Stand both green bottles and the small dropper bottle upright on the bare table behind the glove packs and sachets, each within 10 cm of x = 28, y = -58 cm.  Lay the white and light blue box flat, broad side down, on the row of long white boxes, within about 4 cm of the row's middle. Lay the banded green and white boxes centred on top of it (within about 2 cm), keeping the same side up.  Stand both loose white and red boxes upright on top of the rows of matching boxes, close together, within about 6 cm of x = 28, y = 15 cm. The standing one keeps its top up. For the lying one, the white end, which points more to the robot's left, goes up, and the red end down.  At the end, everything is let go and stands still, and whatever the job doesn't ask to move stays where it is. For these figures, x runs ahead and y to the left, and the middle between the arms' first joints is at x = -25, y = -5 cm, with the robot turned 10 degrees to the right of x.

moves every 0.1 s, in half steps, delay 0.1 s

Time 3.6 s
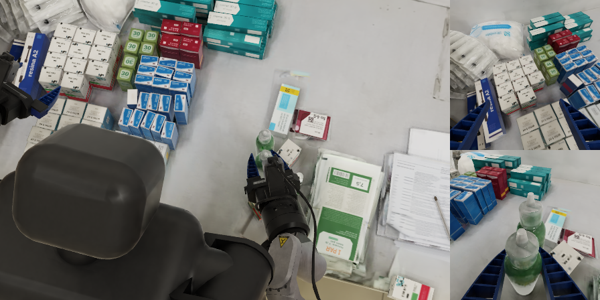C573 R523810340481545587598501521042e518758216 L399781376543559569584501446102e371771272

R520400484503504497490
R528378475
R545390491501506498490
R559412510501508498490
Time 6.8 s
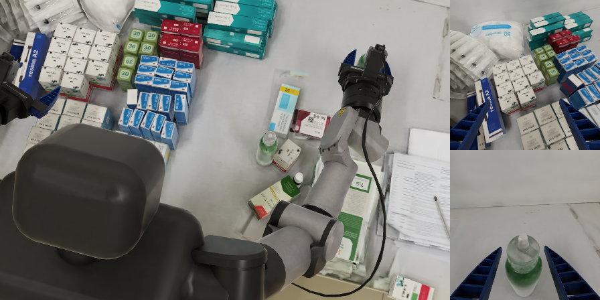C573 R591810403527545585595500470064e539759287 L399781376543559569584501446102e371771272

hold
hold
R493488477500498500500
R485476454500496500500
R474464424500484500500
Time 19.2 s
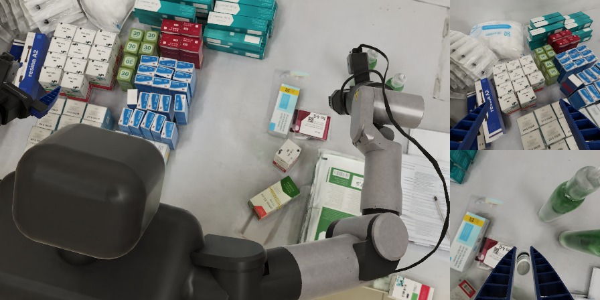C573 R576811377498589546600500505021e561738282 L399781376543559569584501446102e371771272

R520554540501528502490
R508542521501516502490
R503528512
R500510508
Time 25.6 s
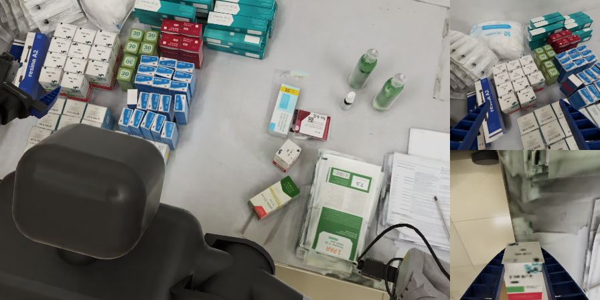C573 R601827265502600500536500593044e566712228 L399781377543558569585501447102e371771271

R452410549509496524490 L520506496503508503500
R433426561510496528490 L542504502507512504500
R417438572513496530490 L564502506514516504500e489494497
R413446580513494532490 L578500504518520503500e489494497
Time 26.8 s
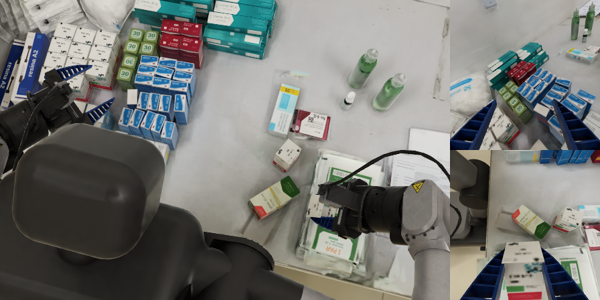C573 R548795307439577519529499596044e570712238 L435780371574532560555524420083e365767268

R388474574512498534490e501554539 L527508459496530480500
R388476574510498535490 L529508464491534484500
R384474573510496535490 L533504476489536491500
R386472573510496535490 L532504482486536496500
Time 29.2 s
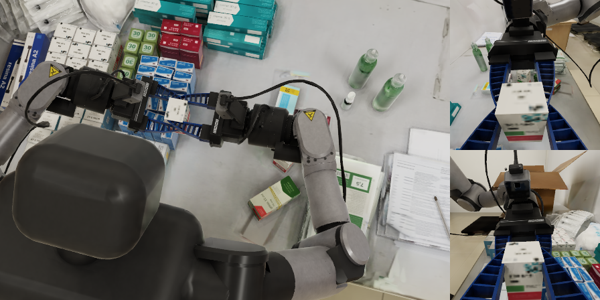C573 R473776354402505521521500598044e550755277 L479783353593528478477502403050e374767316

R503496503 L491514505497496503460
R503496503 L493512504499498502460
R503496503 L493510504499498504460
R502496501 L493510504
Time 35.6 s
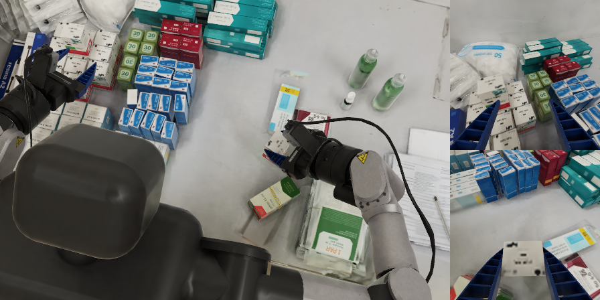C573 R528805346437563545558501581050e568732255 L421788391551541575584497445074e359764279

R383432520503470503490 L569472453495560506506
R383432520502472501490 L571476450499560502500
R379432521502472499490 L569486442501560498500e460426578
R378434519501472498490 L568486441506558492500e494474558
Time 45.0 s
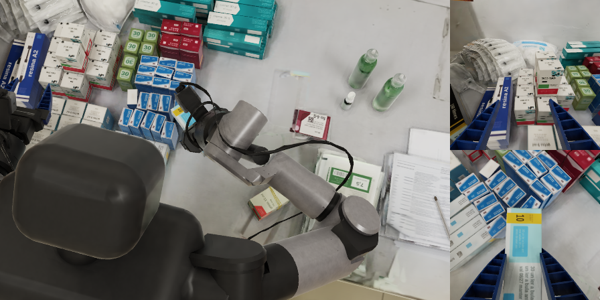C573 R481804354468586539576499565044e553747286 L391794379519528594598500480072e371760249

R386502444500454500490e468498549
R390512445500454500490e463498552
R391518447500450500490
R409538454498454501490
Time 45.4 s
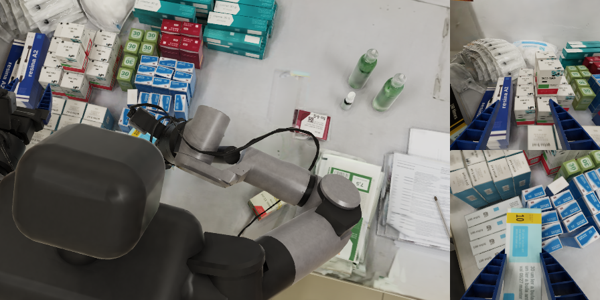C573 R459805343457587526551499586044e546748295 L391794379519528594598500480072e371760249

R426552461500458500490
R457562473499470498490
R472560483498480501490
R490546493498490501490
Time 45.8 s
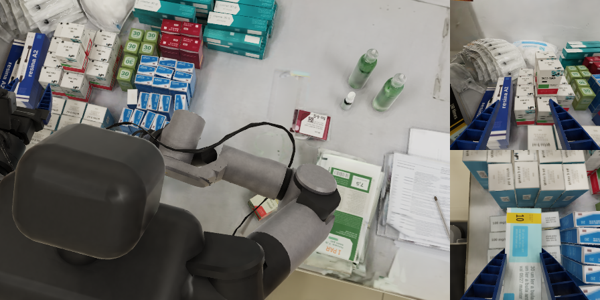C573 R446815336452586514526499597043e538751299 L391794379519528594598500480072e371760249

R496534493
R498518494
R499508496
R499502498500498500531
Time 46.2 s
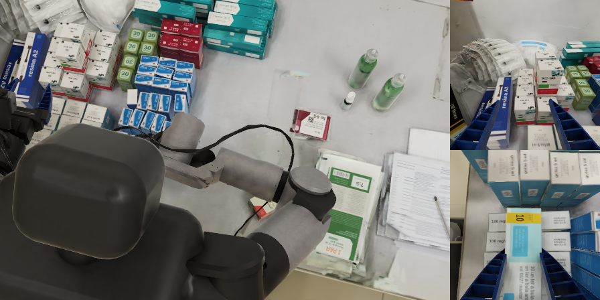C573 R445821335451587512523500597043e537752299 L391794379519528594598500480072e371760249

R499502498500498500531
R499502498500500500526
R499500498500500500507
hold
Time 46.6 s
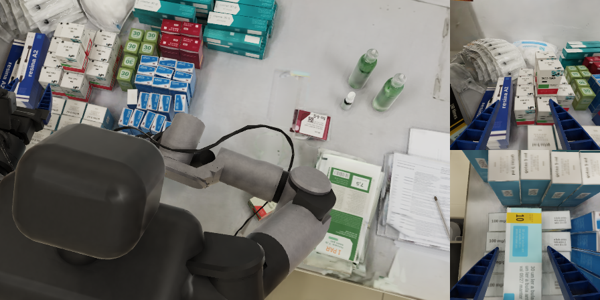C573 R445821335451587512523499597073e537752299 L391794379519528594598500480072e371760249

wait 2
R513474496500496500500
R529448494498494499500
R546442499500486494500
R551450496504478491500
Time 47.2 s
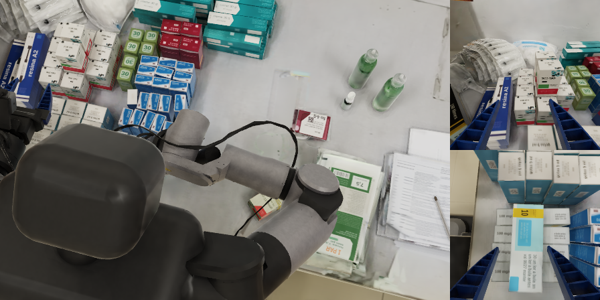C573 R449815333452587508518501598073e541749299 L391794379519528594598500480072e371760249

R583478486503474482500
R614500477503470476500
R632516474503468474500
R633518470503466476500
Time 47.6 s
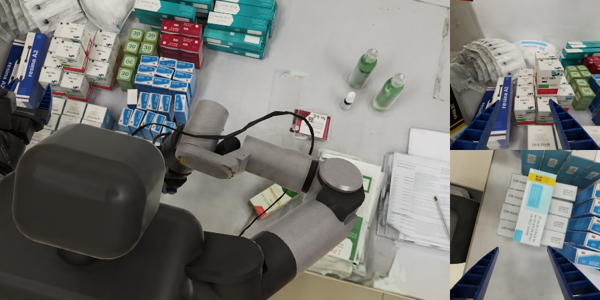C573 R467812329462593500497498600073e550739299 L391794379519528594598500480072e371760249

R636520473504468478500
R634522473502468479500e551442466
R636520475501470483500e552442456
R640514480501470489500
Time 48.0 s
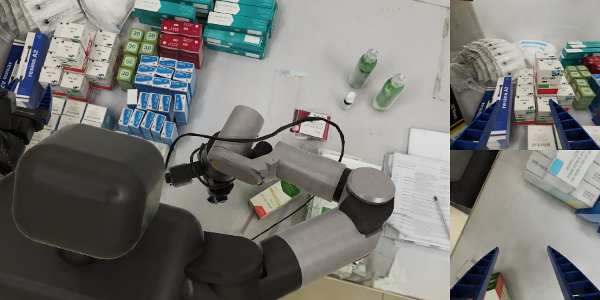C573 R494816323477597495471498596073e561729291 L391794379519528594598500480072e371760249

R642512479498474499500
R644512479495478504500
R625506486493486506500
R604502493492490509500
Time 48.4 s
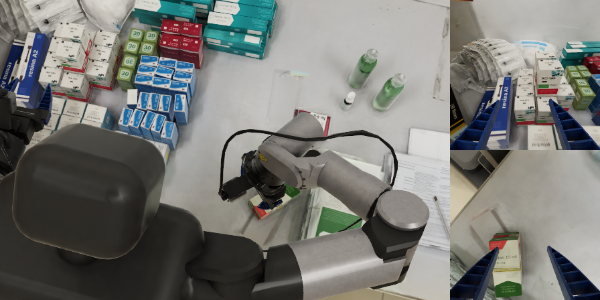C573 R521818318478597488451499587073e569719280 L391794379519528594598500480072e371760249

R558502500497496505500
R523502502
hold
hold
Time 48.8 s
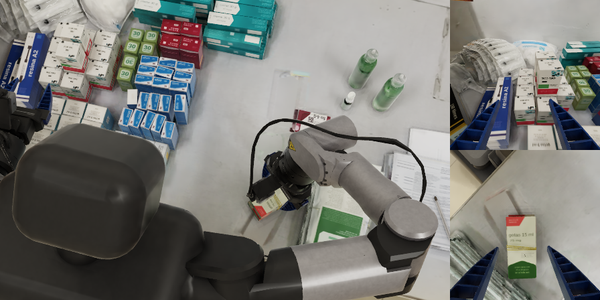C573 R531818318475596485448500585073e571716276 L391794379519528594598500480072e371760249

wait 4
R498524492501502498500
R494548485501504498500
R485558477
R487556483
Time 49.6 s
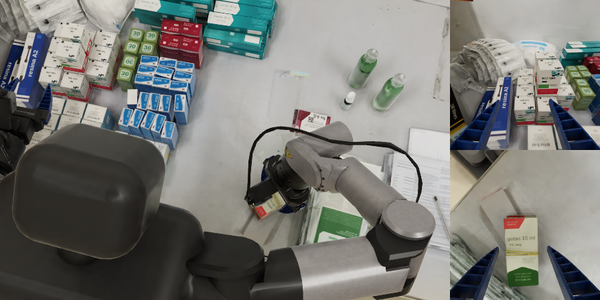C573 R530824317476596487449499586073e570718276 L391794379519528594598500480072e371760249

R491542490
R495530491
R499516496
R499506496
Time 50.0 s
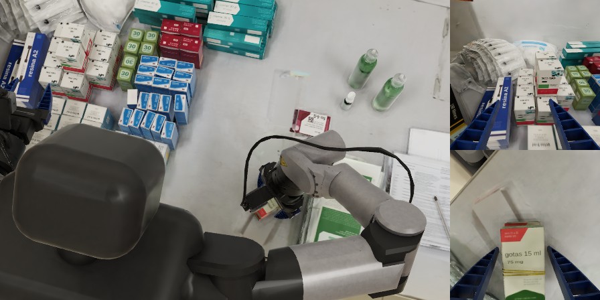C573 R529831315476596487450499586073e569723277 L391794379519528594598500480072e371760249

R499502498499500498460
R499502498499500498460
R497502497500500500460
R499502498500500500460
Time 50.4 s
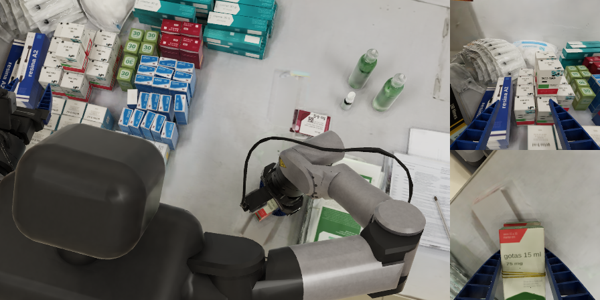C573 R529832315477596487450500587054e569724277 L391794379519528594598500480072e371760249

R499500498500500500460
R499500498500500500460
R494476500
R490452503500504500490
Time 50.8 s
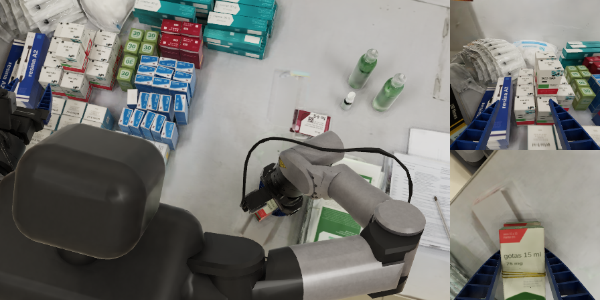C573 R528831314477596486450500587053e569723277 L391794379519528594598500480072e371760249

R464430525500512500490
R439422541501518502490
R409428552503520503490
R395438554503522503490
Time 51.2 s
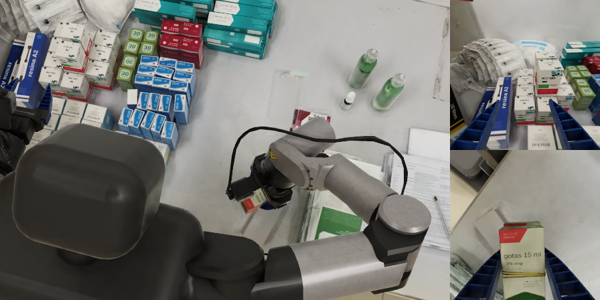C573 R519819318475596487460502592053e569720280 L391794379519528594598500480072e371760249

R385446555502520506490
R385450555502522506490
R379458550503524503490
R376464545502524501490
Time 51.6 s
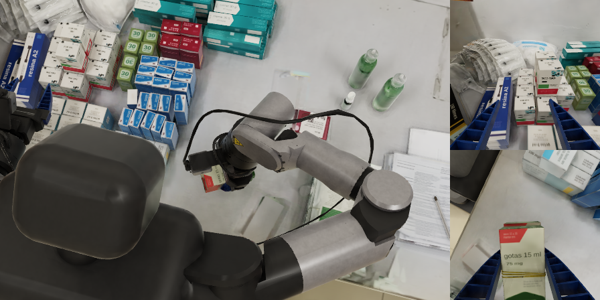C573 R496809328471595492479502598053e563723292 L391794379519528594598500480072e371760249

R373474535502524501490
R374482531504526499490
R371492521503528497490
R370496519501528496490
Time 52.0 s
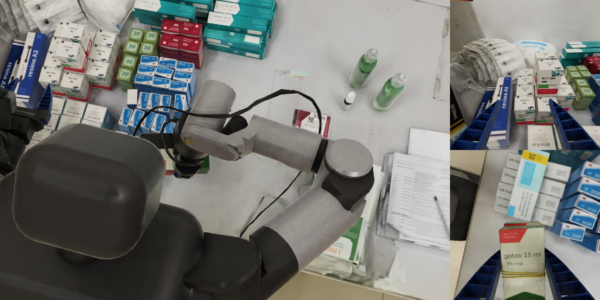C573 R471805334470596499501501600053e548729307 L391794379519528594598500480072e371760249

R379502513501526496490e393504569
R387506512501526498490e396492557
R419520507501520498490
R445530504502516499490
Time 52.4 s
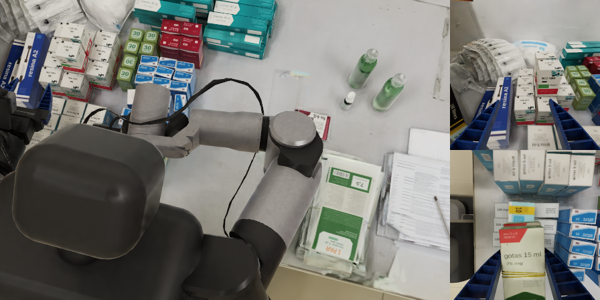C573 R447807336473596505521501598053e529731319 L391794379519528594598500480072e371760249

R475530501502510499490
R489524497500504500490e486490508
R498514501e493478512
R502502508
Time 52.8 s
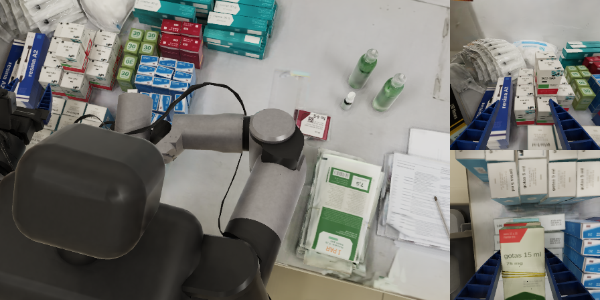C573 R442812335473596507527501596053e522733321 L391794379519528594598500480072e371760249

R504500507502502499529
R502500506500502500529
R501498504500500500524e497488505
R499498502500500500506e497488505
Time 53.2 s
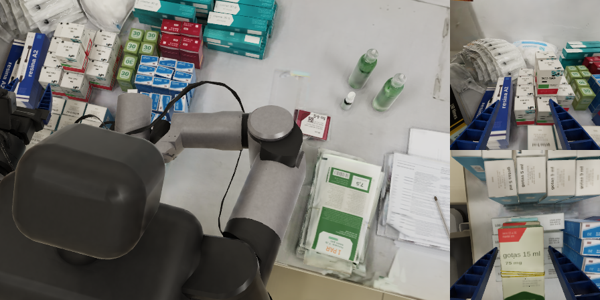C573 R442812336474596507527500596078e522731322 L391794379519528594598500480072e371760249

R501498504
hold
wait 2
R504474499
R510450497
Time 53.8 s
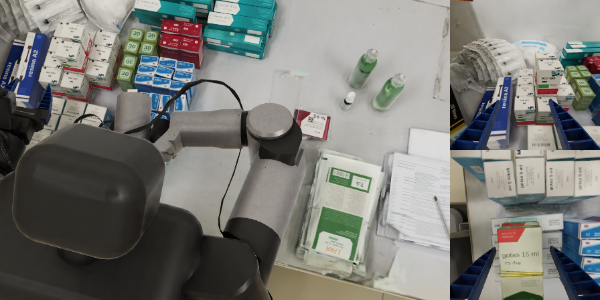C573 R442812336474596507527500596081e522729322 L391794379519528594598500480072e371760249

R515414500
R518390497
R513400502e518418511
R509424504e513422509
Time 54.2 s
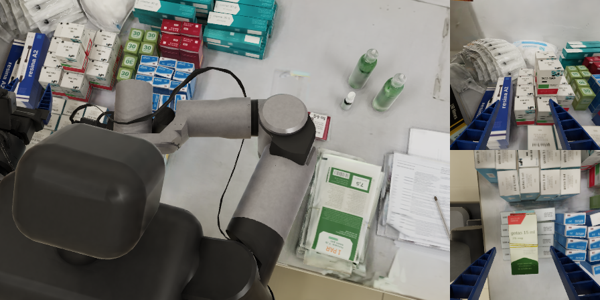C573 R445795335474596506528501596081e526720324 L391794379519528594598500480072e371760249

R507460504
R501486502
hold
hold
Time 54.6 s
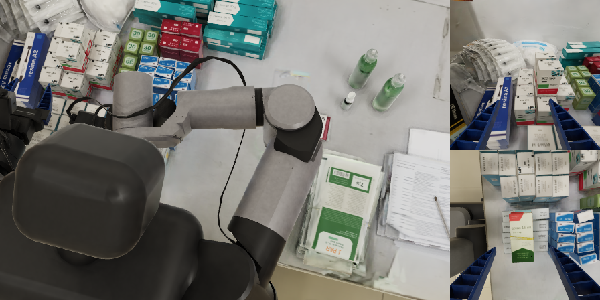C573 R446788335474596507527500596081e527712325 L391794379519528594598500480072e371760249

hold
hold
hold
hold
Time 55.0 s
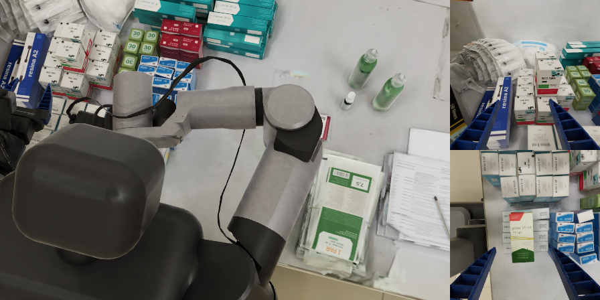C573 R446788335474596507527500596081e527712325 L391794379519528594598500480072e371760249

hold
hold
hold
hold
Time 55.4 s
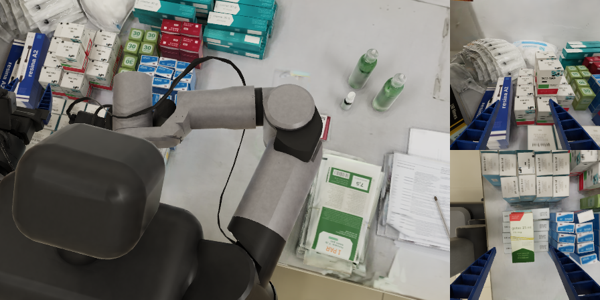C573 R446787335474596507527500596081e527712325 L391794379519528594598500480072e371760249

hold
hold
hold
hold
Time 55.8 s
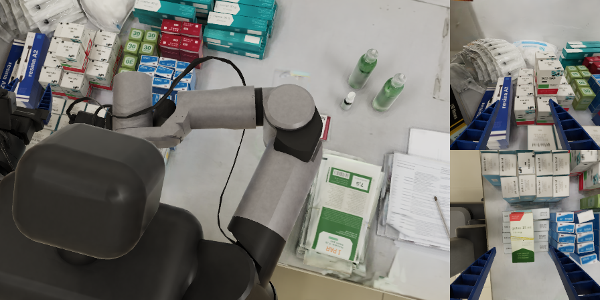C573 R446787335474596507527500596081e527712325 L391794379519528594598500480072e371760249

done
